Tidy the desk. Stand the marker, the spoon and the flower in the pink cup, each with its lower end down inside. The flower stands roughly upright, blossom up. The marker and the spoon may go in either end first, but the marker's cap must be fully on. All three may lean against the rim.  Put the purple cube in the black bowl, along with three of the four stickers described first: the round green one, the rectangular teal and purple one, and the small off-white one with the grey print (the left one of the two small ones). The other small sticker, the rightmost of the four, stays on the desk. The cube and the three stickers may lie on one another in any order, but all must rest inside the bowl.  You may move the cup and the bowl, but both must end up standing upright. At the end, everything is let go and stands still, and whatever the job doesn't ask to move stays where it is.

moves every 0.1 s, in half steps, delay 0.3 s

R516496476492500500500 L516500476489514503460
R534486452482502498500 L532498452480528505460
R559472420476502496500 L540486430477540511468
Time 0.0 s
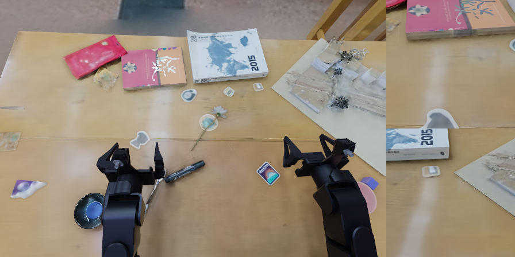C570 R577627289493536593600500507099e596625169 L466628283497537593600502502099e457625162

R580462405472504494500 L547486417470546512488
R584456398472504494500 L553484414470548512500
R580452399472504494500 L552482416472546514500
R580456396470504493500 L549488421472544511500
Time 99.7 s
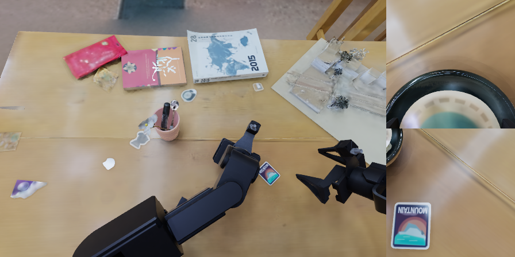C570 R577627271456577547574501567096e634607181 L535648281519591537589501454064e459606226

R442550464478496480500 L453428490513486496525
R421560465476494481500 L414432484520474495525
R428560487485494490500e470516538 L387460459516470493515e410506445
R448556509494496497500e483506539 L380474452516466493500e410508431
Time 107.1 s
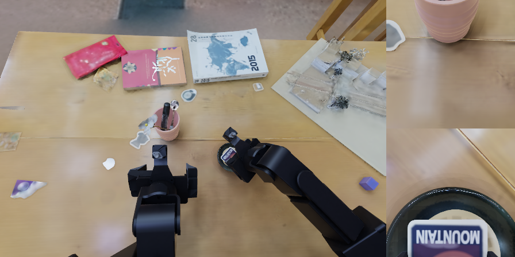C570 R532649279469591527567501574048e608611217 L486627268497577564600501504099e427605202

R501492507
R501492507
R503494506
R503496503
hold
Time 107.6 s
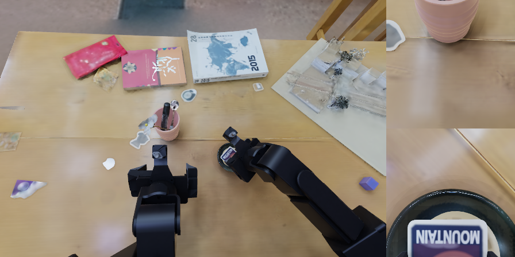C570 R532648279469591527568501574048e608611217 L486627268497577564600501504099e427605202

hold
hold
R499500504
R496502507
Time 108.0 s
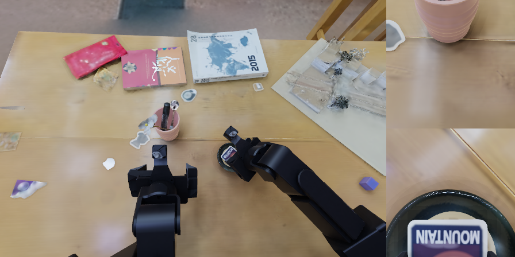C570 R532648280469591528568501574048e609611217 L486627268497577564600501504099e427605202

R496502507500500500514
R496504501499500499514
R500476497499502499510
R503446497499504501500
R541440490500522506505e534490489
R589450488500542503505e558492465
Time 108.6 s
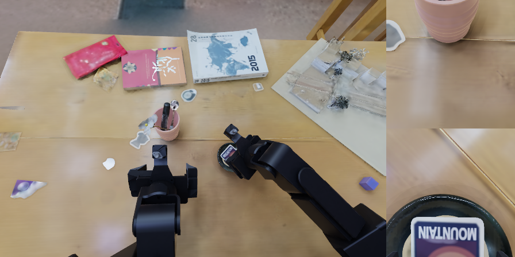C570 R534648280471592527569500573060e610610217 L486627268497577564600501504099e427605202

R626476474494550497500
R622492462490554501500
R618496460491554503500
R625490467494556500500e561486443
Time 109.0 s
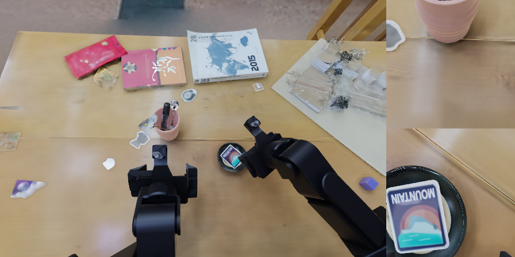C570 R549638279478592531585503553064e617608213 L486627268497577564600501504099e427605202

R626490469493556499500e566474453
R626490466492552497500
R622496464490554501500
R623496463492556500500
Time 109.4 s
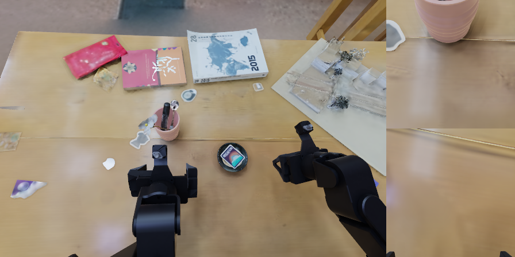C570 R571638274489594532598506518064e626608203 L486627268497577564600501504099e427605202

R629494469493556499500e561456465
R629492469493556499500e565444475
R633492467490554496500
R626500466489556497500
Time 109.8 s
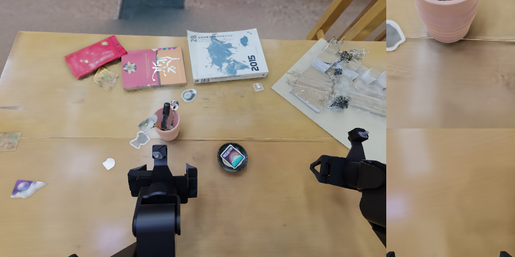C570 R598636267501597526596507472064e638601194 L486627268497577564600501504099e427605202

R622510464486554500500e544450476
R630508467487552496500
R601532480492540497500
R565564486493526499500
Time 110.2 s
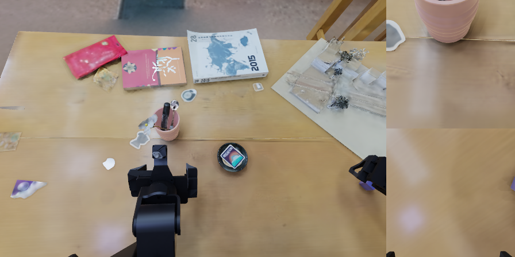C570 R622634262509598517578504438064e647593190 L486627268497577564600501504099e427605202

R528572486493514501500e492514491
R502566487493506507500e493510499
R502534490
R501518493
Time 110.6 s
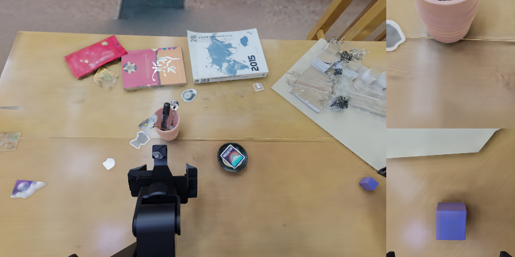C570 R638639261515598514565501424064e650589187 L486627268497577564600501504099e427605202

R494514491
R494512491
R496512493
R496512493
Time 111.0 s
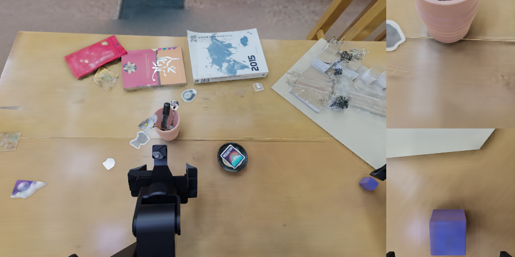C570 R639643260514598512564500423064e650590187 L486627268497577564600501504099e427605202

R497510491
R496510493
R496508496
R496504499
R496504499
R496502499
